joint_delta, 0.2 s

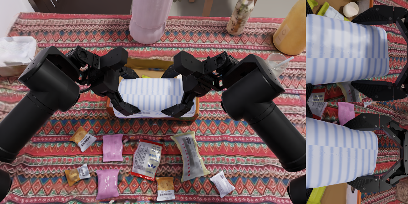R joints -48 -33 43 -98 -6 46 75, 506 -29 141, 0 65 -76, 100 0 0, 108. L joints -57 34 -52 -90 11 41 -73, 508 35 136, -1 -64 -77, -100 0 1, 90. Camera 151 5 877, 42 -1 -91, 0 -100 1

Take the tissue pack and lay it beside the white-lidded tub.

R497490497492498509507500 L502508504500502492496460
